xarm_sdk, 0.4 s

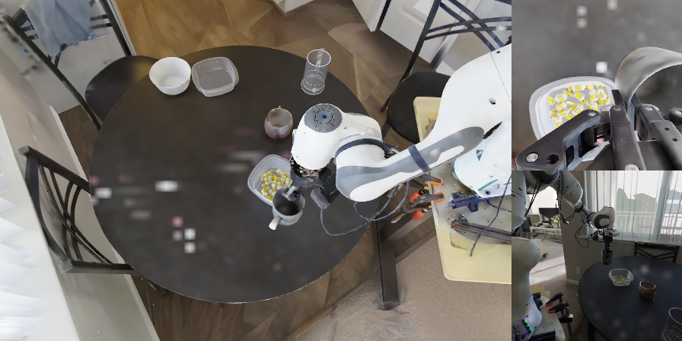R 596 175 192, 4 4 -100, 63 77 6, 9. Camera 680 552 1053, 4 -46 -89, -100 -7 -1
arm.set_servo_cartesian([595.7, 174.9, 191.7, 176.8, 0.2, 140.7])
arm.set_gripper_position(91)

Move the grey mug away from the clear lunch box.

arm.set_servo_cartesian([616.6, 233.2, 181.6, 177.1, -0.2, 140.3])
arm.set_gripper_position(0)
